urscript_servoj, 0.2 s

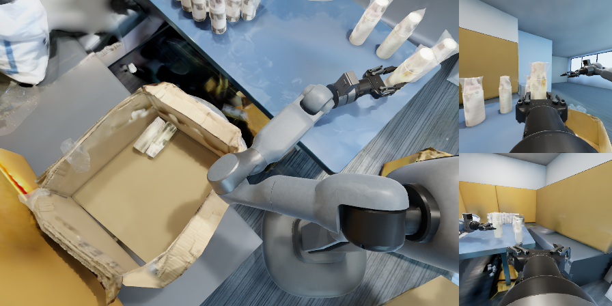R joints -93 70 101 118 29 -29 -75, 305 -441 444, 89 39 -25, 41 -91 2, 103. L joints 36 -42 16 -112 -49 3 26, 425 -74 414, 30 -95 -2, -95 -30 0, 50. Camera -23 470 1091, 28 0 -96, -1 -100 0
servoj([-1.6179, 1.2276, 1.7543, 2.0560, 0.4984, -0.4976, -1.3036]) # right
rq_move(0) # right
servoj([0.6325, -0.7327, 0.2749, -1.9571, -0.8510, 0.0465, 0.4542]) # left
rq_move(130) # left

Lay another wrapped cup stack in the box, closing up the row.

servoj([0.6388, -0.6842, 0.2433, -1.9780, -0.8903, 0.0457, 0.4746]) # left
rq_move(229) # left
